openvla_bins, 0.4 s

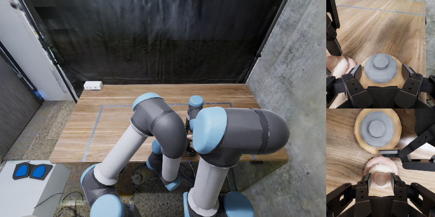R 175 155 1048, 0 67 74, -96 20 -18, 37. L 195 236 1006, 78 14 61, 37 69 -62, 72. Camera 930, 0 -68 -74

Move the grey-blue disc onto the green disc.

128 104 102 128 128 128 111 128 128 128 128 128 128 215
